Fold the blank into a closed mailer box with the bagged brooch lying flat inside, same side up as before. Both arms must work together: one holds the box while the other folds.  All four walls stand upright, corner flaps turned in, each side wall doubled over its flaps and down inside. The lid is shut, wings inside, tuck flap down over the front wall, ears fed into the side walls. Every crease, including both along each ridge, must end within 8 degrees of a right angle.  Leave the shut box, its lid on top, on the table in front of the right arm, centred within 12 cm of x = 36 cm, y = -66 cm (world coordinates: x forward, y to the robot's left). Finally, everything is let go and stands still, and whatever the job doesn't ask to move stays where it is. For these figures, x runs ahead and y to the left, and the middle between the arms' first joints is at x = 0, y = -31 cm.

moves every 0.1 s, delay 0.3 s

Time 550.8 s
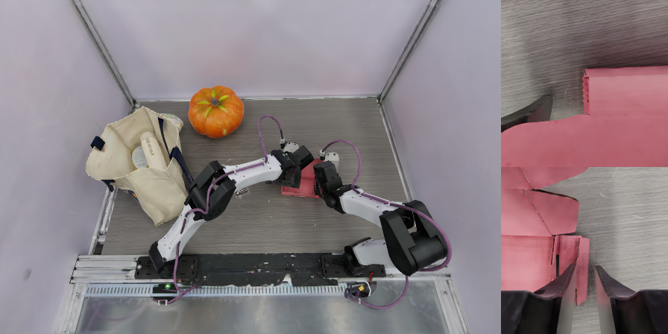C560 R568730366512571569599490493020 L529733372505589546599503485070

R501502498499501500495 L497509496
R501502498499500500495 L497509496499501502500
R501502499499500500495 L497509496
R501501499499500499495 L497509496
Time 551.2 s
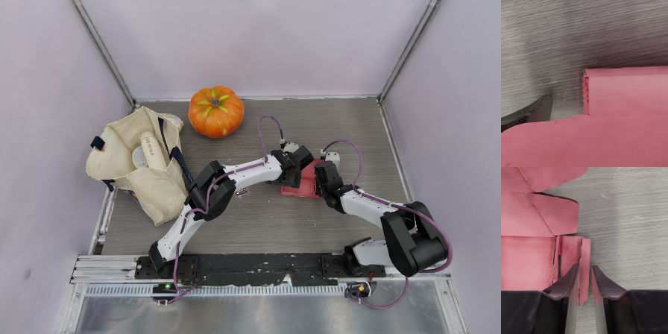C560 R568730366511571570599491493014 L529733372505589546599503485070

R501500500500500499495 L497509496499501502500
R500500500500500499495 L497509496
L497509496499501502500
L497509496
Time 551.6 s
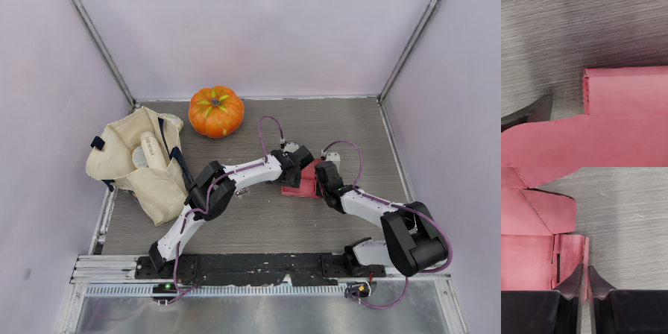C560 R568730366512571569599491492004 L529733372505589546599503485070

L497509496
R499498501 L497509496
R498495501500499500508 L497509496499501502500
R497492501500499501500 L497509496499501502500
